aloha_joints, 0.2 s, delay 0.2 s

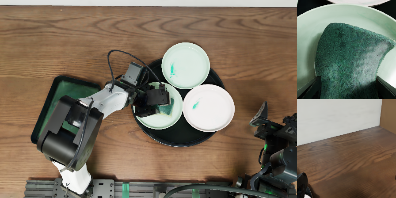R joints -23 9 12 -11 -3 4, 225 -338 220, 93 -34 -16, -35 -93 -5, 96. L joints -25 108 55 -18 33 56, 297 13 32, 2 -60 -80, -100 -5 1, 54. Camera 25 31 899, 32 1 -95, 2 -100 -1
[-0.443, 1.887, 0.967, -0.312, 0.572, 0.975, 0.56, -0.404, 0.161, 0.209, -0.198, -0.045, 0.069, 1.00]

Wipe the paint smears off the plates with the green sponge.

[-0.404, 2.077, 1.262, -0.606, 0.610, 1.292, 0.38, -0.417, 0.178, 0.222, -0.192, -0.064, 0.066, 1.00]
